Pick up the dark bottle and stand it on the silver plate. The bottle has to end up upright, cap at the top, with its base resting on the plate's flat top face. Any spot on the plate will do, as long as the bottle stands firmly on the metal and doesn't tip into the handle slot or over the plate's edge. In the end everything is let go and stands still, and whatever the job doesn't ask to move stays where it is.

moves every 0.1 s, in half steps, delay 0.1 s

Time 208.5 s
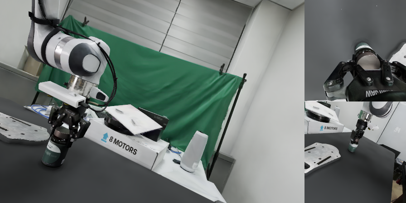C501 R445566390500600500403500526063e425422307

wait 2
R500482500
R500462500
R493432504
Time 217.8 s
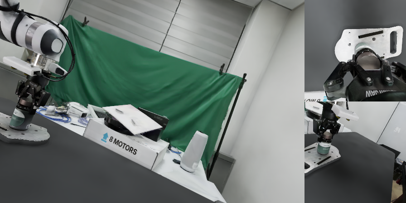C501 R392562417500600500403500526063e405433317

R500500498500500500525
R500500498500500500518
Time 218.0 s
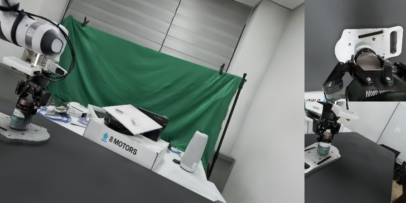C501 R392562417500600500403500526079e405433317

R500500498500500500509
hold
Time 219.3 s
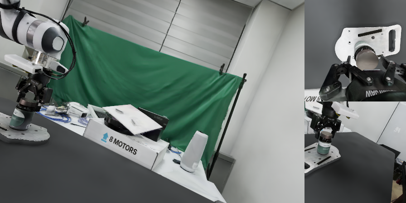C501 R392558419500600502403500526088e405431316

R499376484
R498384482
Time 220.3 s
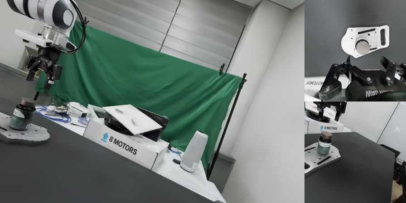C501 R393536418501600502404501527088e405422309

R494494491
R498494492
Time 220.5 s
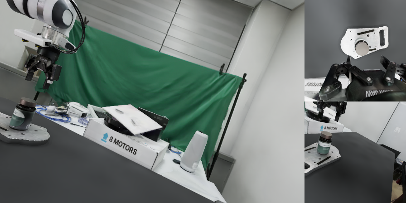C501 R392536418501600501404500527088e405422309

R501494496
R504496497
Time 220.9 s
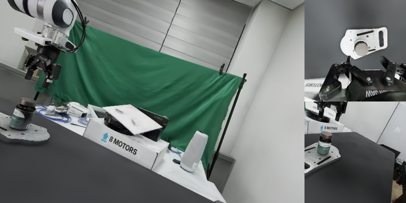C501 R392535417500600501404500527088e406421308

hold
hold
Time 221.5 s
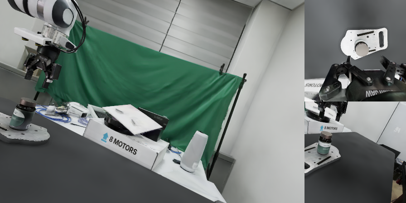C501 R392535417500600500403500526088e406421308

hold
hold
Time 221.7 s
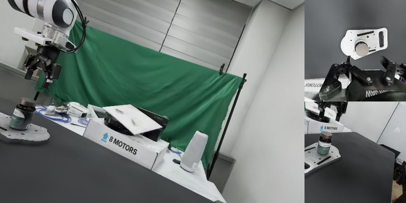C501 R392535417500600500403500526088e406421308

hold
hold
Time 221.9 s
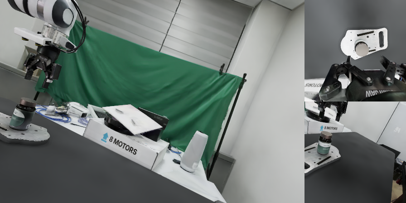C501 R392535417500600500403500526088e406421308

hold
hold
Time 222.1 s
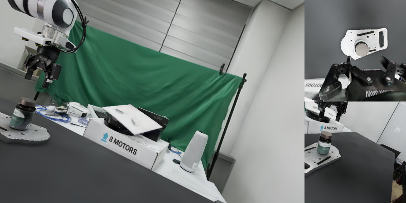C501 R392535417500600500403500526088e406421308

hold
hold
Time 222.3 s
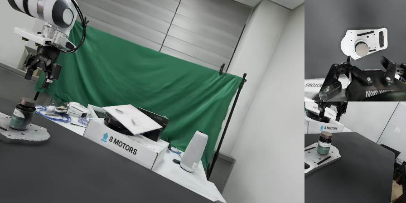C501 R392535417500600500403500526088e406421308

done
